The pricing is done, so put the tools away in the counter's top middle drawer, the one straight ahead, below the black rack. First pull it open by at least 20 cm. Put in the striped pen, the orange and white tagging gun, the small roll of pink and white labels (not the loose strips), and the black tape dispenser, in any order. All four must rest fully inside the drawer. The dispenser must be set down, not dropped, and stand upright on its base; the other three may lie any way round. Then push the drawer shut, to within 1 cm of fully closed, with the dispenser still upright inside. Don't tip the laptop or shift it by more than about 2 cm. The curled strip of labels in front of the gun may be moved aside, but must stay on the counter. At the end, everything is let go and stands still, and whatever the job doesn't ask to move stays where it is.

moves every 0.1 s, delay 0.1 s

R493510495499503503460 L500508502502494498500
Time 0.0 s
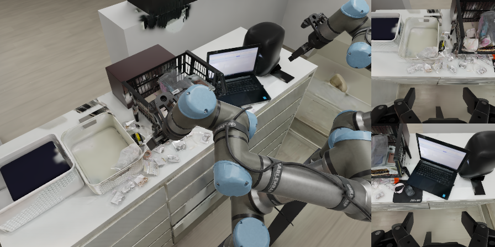C549 R624671499469587537577500564088 L483668379467587536575501566087

R486520490498506505460 L499515505504487496500
R473539481496512510460 L498530510508475491500
R466549475495515512469 L497537513510467488500
R459561469494518516485 L497548515513460485500
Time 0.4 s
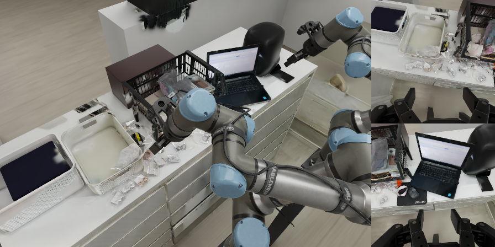C549 R617680494466586538583508556050 L483674381466587534560492580087

R457563468494519516493 L497550516513457485500
R455565468494520517500 L497553517514456485500
R455564468494520516500 L497552518514456484500
R456565468494519517500 L497553517514456484500
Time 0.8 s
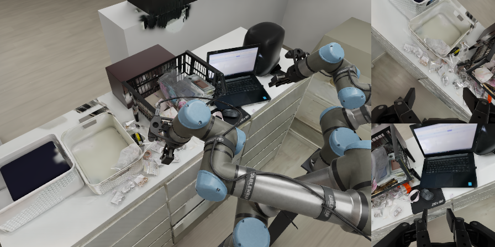C549 R602703483458581541590529533039 L482692387465589531507470595087

R456565467494519517500 L497553517514456484500
R455566467494520517500 L497552518515456485500
R455565467493520516500 L496550519516456485500
R456566468493520516500 L495547521518457486500
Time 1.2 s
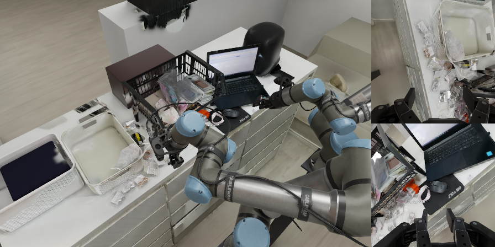C549 R585726471452575546586550508039 L480711393466590528450458576087

R456566468494519516500 L494544522519458487500
R456566468494520516500 L493540524521460489470
R456566469494519516500 L491537524522461490470
R457567472494519516500 L490534526524462491472
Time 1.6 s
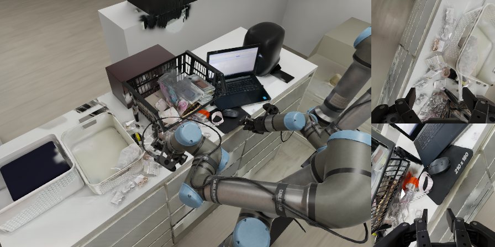C549 R569750460449569552573567483039 L478727401465588532415455528077

R456567474495517516500 L490533527524462492489
R458562479495515514500 L490532528525462493500
R460558484496512513500 L489532527524461493500
R463554490496510511500 L488532526525461493500
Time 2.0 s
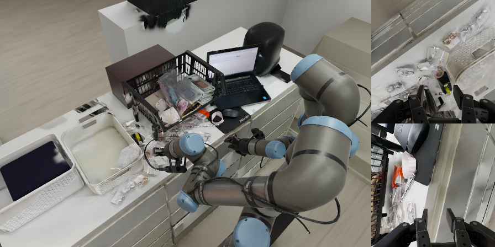C549 R553773451448562559553577465039 L474738411455580539411464472057

R464554492497509511500 L488532527525462493500
R472542496498506508500 L490530525523464494500
R479532498499504506500 L491528524521467494500
R491515500499502503500 L493520517516475495500
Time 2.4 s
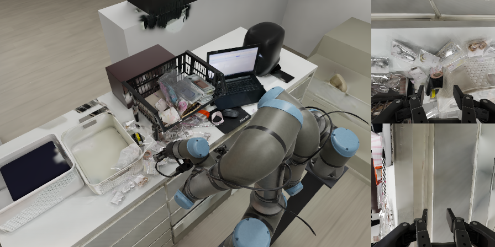C549 R541791448447558562540581457039 L470749420443573538434487426057

R496507499 L494515512512482497500
L497506506506492499500
L499503503502497500500
hold
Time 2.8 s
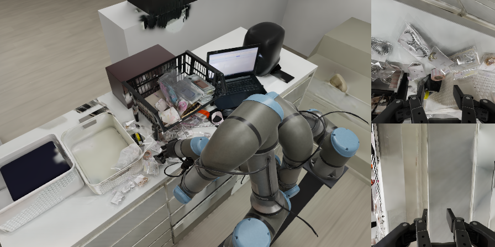C549 R540794448447558562537582456039 L468754425438570536450500413057

hold
hold
hold
R497502504
R494505507
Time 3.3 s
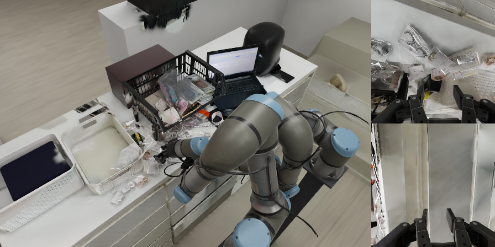C549 R540794448447558562537582456039 L468754425438570536450500413057

R491509511
R490511512
R491510511
R493509508
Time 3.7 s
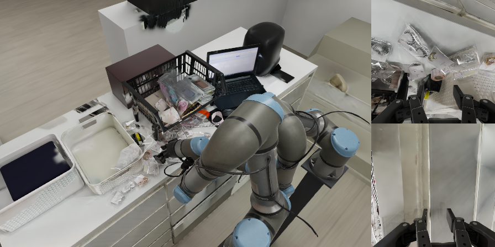C549 R536796452447557562537582456039 L468754425438570535450500413057

R496507505
R498507504
R501504501499500499500
R503503498498500498500
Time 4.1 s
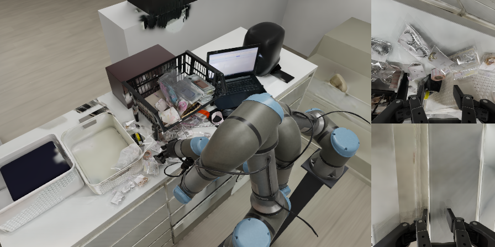C549 R535798453447558562537582456039 L468754425438570535450500413057

R506502493497500496500
R508501490495500496500
R512501486493500494500
R514501484492500493500
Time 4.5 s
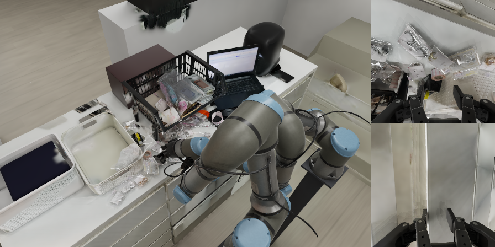C549 R537798451449562560540578453039 L468754425438570535450500413057

R517502480492500492500
R519502478492500493500
R522502475492499494500
R524502472493499495500
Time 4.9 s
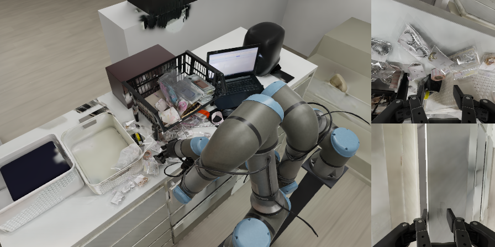C549 R543798444455572553546570445039 L468754425438570535450500413057

R527502469494499495500
R530502466495500494500
R532502464494500494500
R533502463494500494500
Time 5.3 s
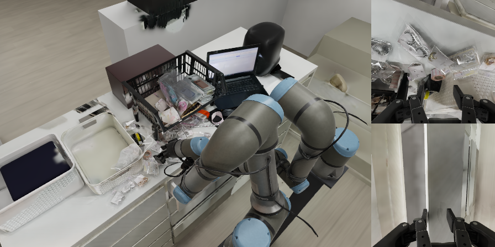C549 R552798433459578547551563441039 L468754425438570535450500413057

R532502463493500494500
R532501463493500493500
R532501463493500494500
R532501464494500494500
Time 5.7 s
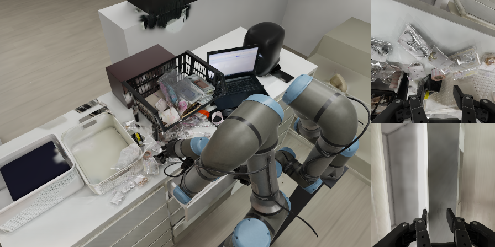C549 R563798420465584541555554436039 L468754425438570535450500413057

R530501467494500495500
R528501469494500495500
R524500472495500496500
R522500474496500496500
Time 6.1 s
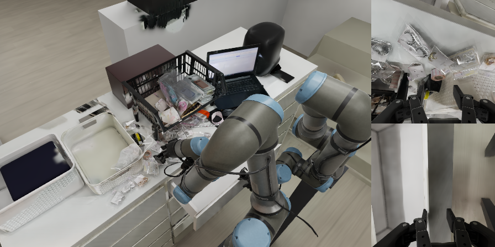C549 R574798408470589534558546432039 L468754425438570535450500413057

R519500478496500496500
R517500481497500497500
R514500485497500498500
R512500487498500498500
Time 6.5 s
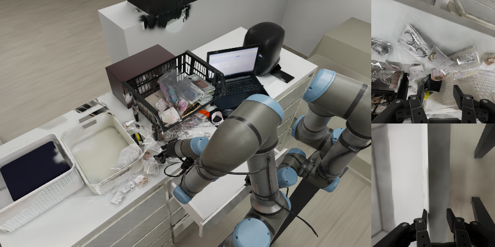C549 R580798400474592530559540430039 L468754425438570535450500413057

R508500491
R506500493
R503501496
R501500498
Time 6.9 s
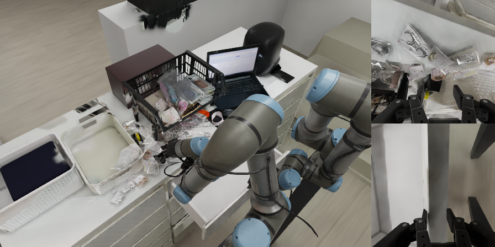C549 R583798397475592529560538430039 L468754425438570535450500413057

R500501500
R500500500
hold
R501488500
R500475500
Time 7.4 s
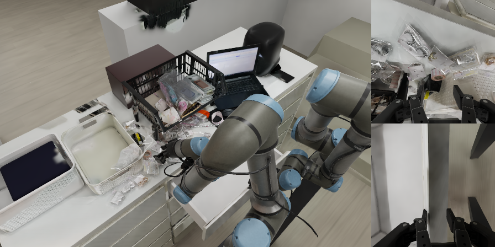C549 R584798397475592529560538430039 L468754425438570535450500413057

R496466509497501501500
R493467519496502501500
R486463539494505503500
R481458551493507504500
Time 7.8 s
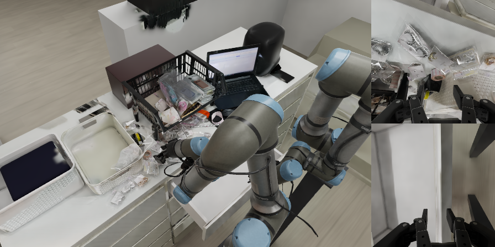C549 R582787401475593526558536427039 L468754425438570535450500413057

R475453566490510506500
R473452570489510506500
R469455574488511507500
R466459575488512507500
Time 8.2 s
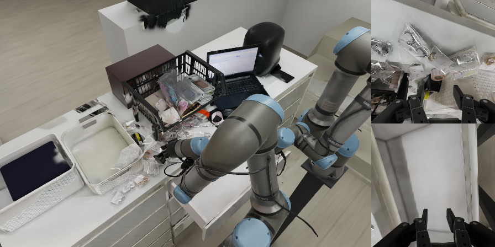C549 R573770424471594518547531417039 L468754425438570535450500413057

R462469576487513508480
R459475575486513508480
R457486575485514509481
R455490575484514509500
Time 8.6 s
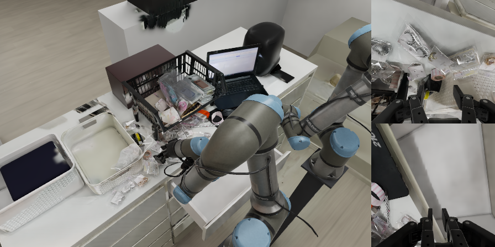C549 R559759452464593508530520407020 L468754425438570535450500413057

R457496570485514509500
R459497565486513508500
R470499548490510506500
R478499535493507504500
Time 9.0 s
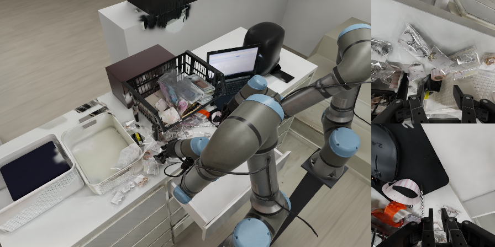C549 R544757476454589498512504401019 L468754425438570535450500413057

R490500516497503502500
R495500507
hold
hold
